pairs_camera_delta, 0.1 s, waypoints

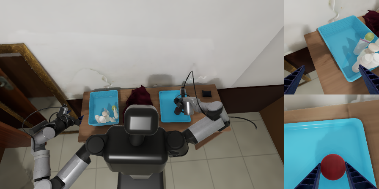R 322 45 1405, 0 -18 98, 100 1 0, 46. L -455 132 1126, 29 -38 88, 94 30 -18, 103. Camera 1263, 0 -49 -87

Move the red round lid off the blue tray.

R: position x=+1 y=-1 z=-1 rotation rx=+0.3 ry=+0.4 rz=-0.3 grip=-45
